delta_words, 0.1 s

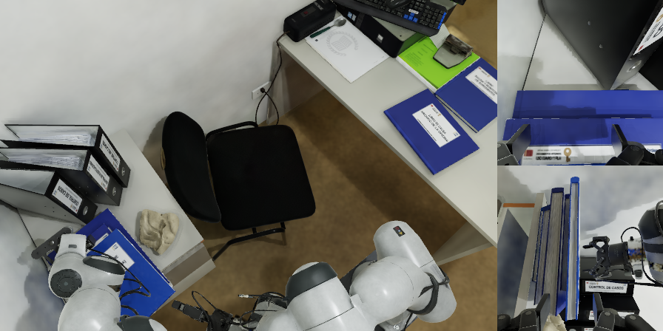R -220 1289 72, -93 0 38, 0 -100 0, 52. L -560 1268 235, -37 85 39, 74 1 67, 89. Camera 1358, 0 92 39, 100 0 0

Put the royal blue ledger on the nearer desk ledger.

R right 0 tipaway 0 close 1 L left 12 up 19 away 13 tipaway 0
